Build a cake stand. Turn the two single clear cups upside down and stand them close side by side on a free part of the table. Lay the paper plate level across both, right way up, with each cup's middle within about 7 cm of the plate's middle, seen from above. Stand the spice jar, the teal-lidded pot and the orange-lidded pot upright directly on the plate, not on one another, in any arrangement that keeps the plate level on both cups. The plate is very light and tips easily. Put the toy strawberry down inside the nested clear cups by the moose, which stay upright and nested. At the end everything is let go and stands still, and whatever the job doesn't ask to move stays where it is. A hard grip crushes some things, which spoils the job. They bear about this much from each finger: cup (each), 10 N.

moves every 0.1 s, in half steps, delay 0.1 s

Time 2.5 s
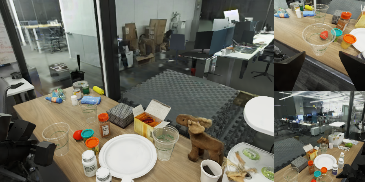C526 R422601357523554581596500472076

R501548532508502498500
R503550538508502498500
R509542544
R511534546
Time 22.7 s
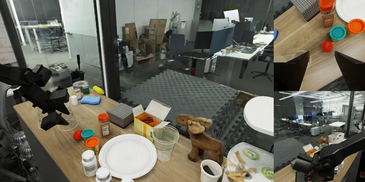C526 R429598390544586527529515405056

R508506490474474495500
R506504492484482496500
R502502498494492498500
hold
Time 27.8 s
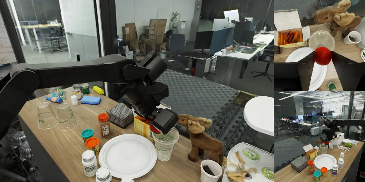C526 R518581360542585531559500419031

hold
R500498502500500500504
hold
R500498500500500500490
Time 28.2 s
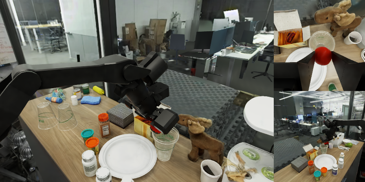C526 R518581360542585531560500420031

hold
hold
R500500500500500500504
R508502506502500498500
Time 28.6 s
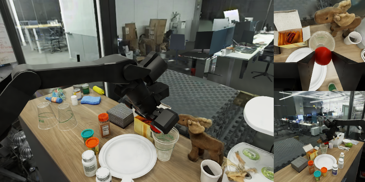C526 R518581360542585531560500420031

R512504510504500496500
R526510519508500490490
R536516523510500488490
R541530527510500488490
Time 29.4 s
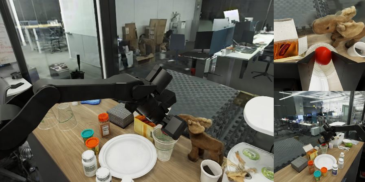C526 R528591367551578538559500419031

R506540506
R504532504
R500528502498500502504
R500518500
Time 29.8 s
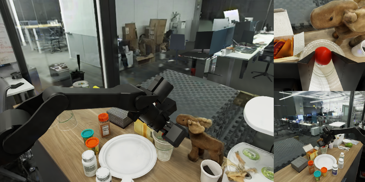C526 R529598368550578537559500419031

R500510500
R500504500500500500490
hold
R500502500500500500504
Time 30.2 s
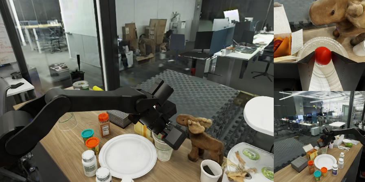C526 R529600367550579536559500419031

hold
hold
R500500500500500500490
hold
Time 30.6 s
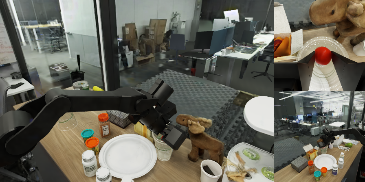C526 R529600367550579536559500419031

R500500502500498500514
R502498500500500500513
R500500500500500500509
hold
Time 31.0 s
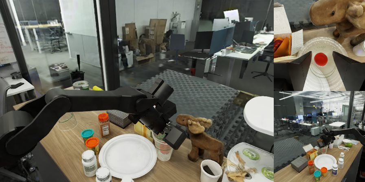C526 R529600368550579537559500420047

R498496498
R498488496
R492470496
R488458492
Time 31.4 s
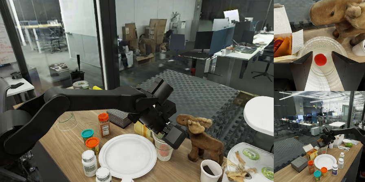C526 R528599367550579536559500419042

R478454482500500502500
R472452477502498504500
R463474465506496512500
R461494455508494518500
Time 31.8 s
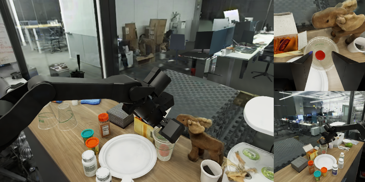C526 R524590363548579538560502420042

R455526447509490526491
R455542441509490532491
R453550439505490534500
R453552437501492534500
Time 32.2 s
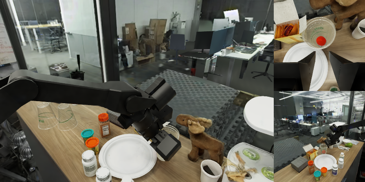C526 R515594352530584545561519423032

R459546443499492528500
R463542451496494524500
R473528467496496516500
R484516480498498510500
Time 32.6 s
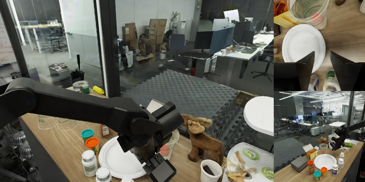C526 R507603341512589545560530426033

R492506492
R496502498
hold
hold
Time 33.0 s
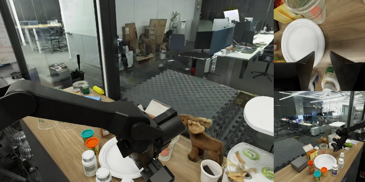C526 R506604339508589545559532426033

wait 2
R502506504
R504512506
R504530514
R506542522
R507550526
R507554528
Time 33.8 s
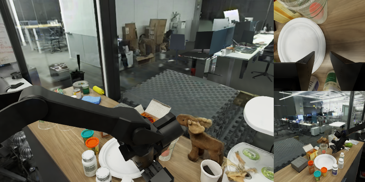C526 R506610342508589545560531426033

R508544524
R506538520
R504526512
R502514510
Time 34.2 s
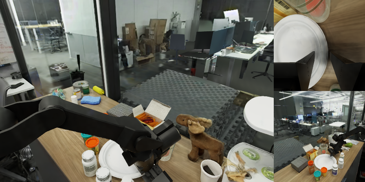C526 R507619346508589545560531426033

R502506504498500500467
R502502502500500500467
R502502500500500500482
R500504498500500500487
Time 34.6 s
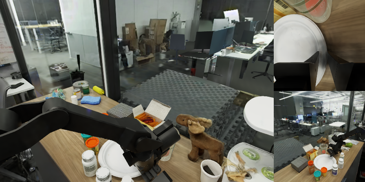C526 R507620348508589545560531426014

R500502498498500500487
R500502498498500500487
hold
hold
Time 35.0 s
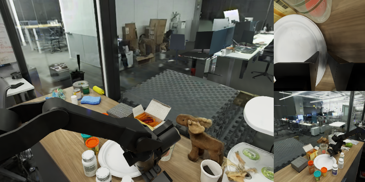C526 R507620348508589545560531426014

hold
R496494502
R496486500
R490470500
R484454504
R480440510502502502490
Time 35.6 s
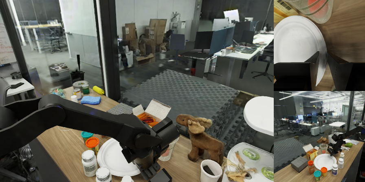C526 R506616348508589544560531426013

R476432514
R474426521
R475422527
R479422528
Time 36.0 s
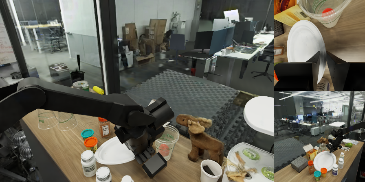C526 R502603351508589544559531426010

R483420528
R489412526
R491406526502500496493
R492414520504500496494
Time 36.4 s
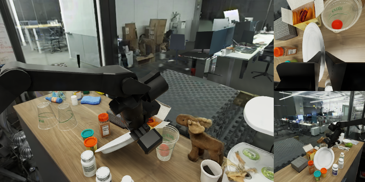C526 R500586357509589544559531426006

R496424514504500494495
R498446508
R496466506504500498500
R498484502
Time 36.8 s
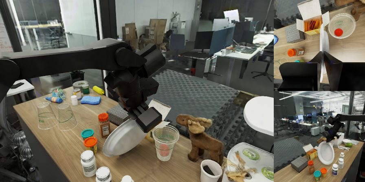C526 R499573360512588546561531427002

R498496500
hold
hold
hold
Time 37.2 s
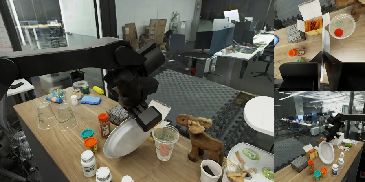C526 R499572360512588547560531427002

R500482500504504498498
R498470502506506498498
R494438504516514498498
R490416506522522500498
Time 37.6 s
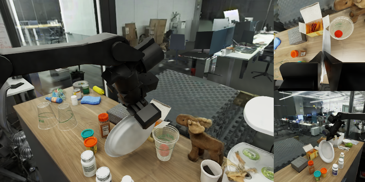C526 R499570360514587548559532426002

R480400510528528499498
R472396515532528497498
R444424523534522501498
R425448532534518505498
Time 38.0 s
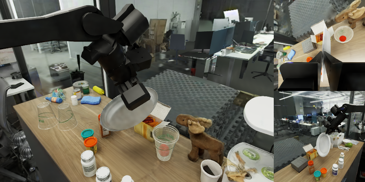C526 R496551362524577559546544423002

R401478542534510509498
R387492546534506511498
R379500547534502513498
R379496549534500513498
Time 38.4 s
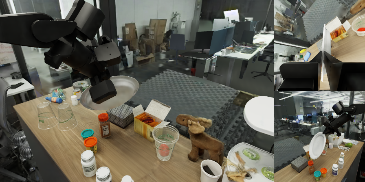C526 R475545371527561575535566433002

R379498547534498515498
R379498547534498519498
R379496547534496521498
R379496549532492521498
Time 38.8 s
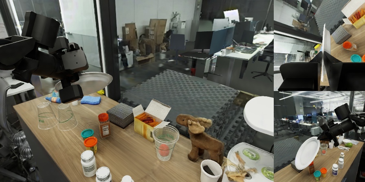C526 R450544381521545587527583451002

R379496547532492523498
R379496547531490525499
R391512540528490523499
R407526536526492521499
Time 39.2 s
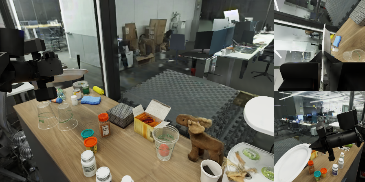C526 R426544391511527596515595472002

R433562525522494520499
R454586517518496516499
R474608509514496512499
R484614504512498510499
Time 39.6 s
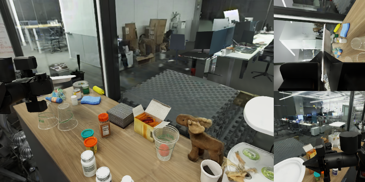C526 R413558395505514599504599486002

R492608502508498508499
R494596502506498506499
R496574502
R498562500
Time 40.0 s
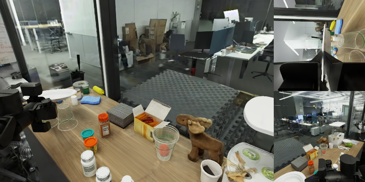C526 R412578395504508600500600492002

R498542502
R498530502
R498516500
R500510500
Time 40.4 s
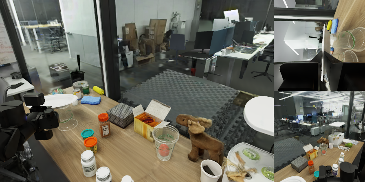C526 R411586395504508600500600492002

R500506500
R498504500
hold
hold
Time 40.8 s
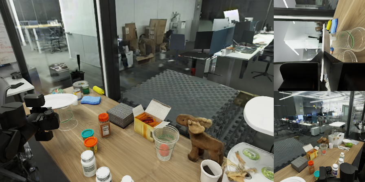C526 R411587395504508600500600492002

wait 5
R500498500500500500539
R502500500500500500539
R500500500500500500530
R500500500500500500508
R500500492
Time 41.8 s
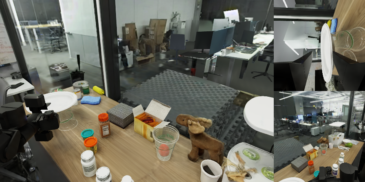C526 R411587395504508600500600492042

R500500484
R503502466498500498500
R507504452496502494500
R521506446486500478500
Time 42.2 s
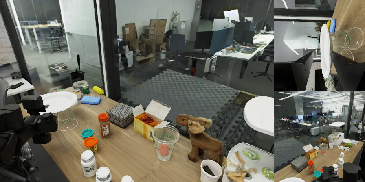C526 R411587392504509600500600491040

R535508445475498465500
R555516453459492447524
R569518461449486433524
R579518466445478429513
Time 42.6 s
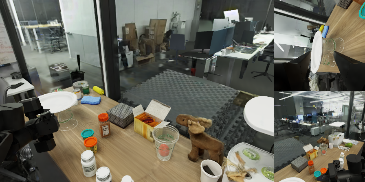C526 R418587381505523597521595477051

R581516468443472429500
R583514470443464433500
R581514468441458435500
R581512468443450441500
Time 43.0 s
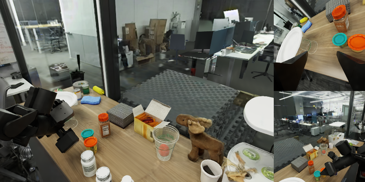C526 R436592373505562578572552454065

R581516466441446447500
R575512470447448459500
R563512473453452467500
R544510481468466479500
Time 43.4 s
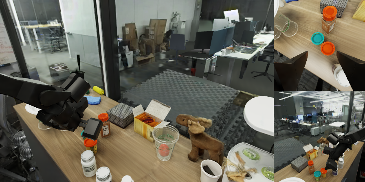C526 R451595367504585552597510476065

R528506487480476486500
R514504494490490496500
R504500500
hold
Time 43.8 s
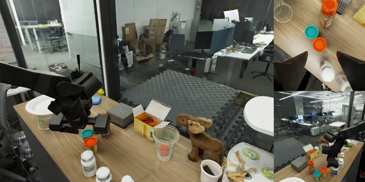C526 R456596365503591541600501490065

hold
hold
R500508504
R502516508
R500534514
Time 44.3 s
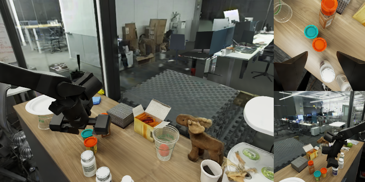C526 R456596365503591541599501490065

R500548520
R502556522
R504554524
R502546522
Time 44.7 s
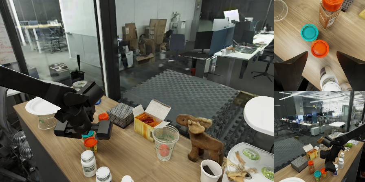C526 R457606369503591541599501490065

R502538516
R502520512
R500512506
R500506504500500498477
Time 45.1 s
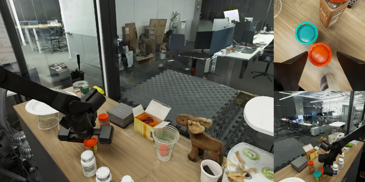C526 R457612372503591541599501490065

R500502502502500498477
R500502500500500500491
R500504498500500502494
R502500500500500500494
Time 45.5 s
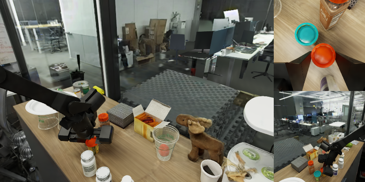C526 R457613372503591542600501490048

R500502498500500500494
R500502498500500500504
R500492498
R502478500
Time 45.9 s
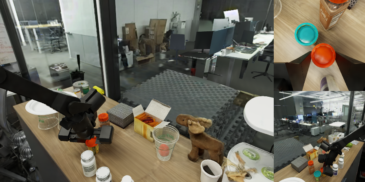C526 R457613372503591542600501490048

R498450500
R496424504
R494396504
R492380506
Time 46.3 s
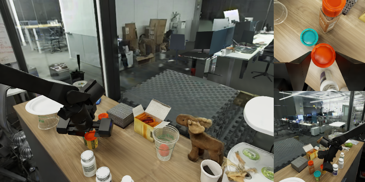C526 R457602372503591541600501490048

R484376510502498500500
R474384517504496500500
R449418529504494500500
R431442543504492500500
